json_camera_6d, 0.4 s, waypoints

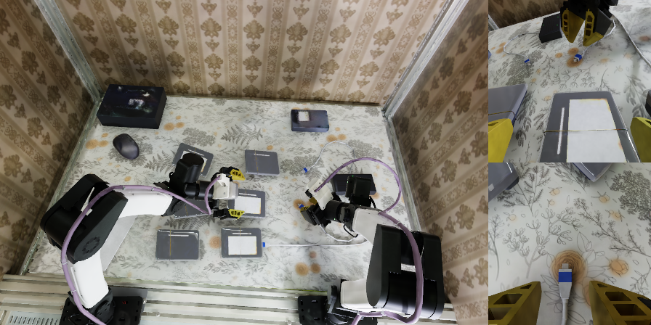R 197 132 914, -53 -3 85, 68 -62 40, 36. L -10 96 874, 91 15 38, -2 95 -31, 92. Camera 884, 1 -53 -85
{"right": {"position": [0.197, 0.132, 0.914], "rotation": [-0.513, -0.784, -0.350, 0.676, -0.620, 0.397], "gripper": 0.036}, "left": {"position": [-0.010, 0.096, 0.874], "rotation": [0.408, -0.277, -0.870, -0.024, 0.949, -0.313], "gripper": 0.092}}

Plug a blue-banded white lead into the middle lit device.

{"right": {"position": [0.197, 0.133, 0.914], "rotation": [-0.515, -0.783, -0.348, 0.673, -0.621, 0.402], "gripper": 0.035}, "left": {"position": [-0.015, 0.104, 0.881], "rotation": [0.426, -0.288, -0.857, -0.021, 0.944, -0.328], "gripper": 0.093}}
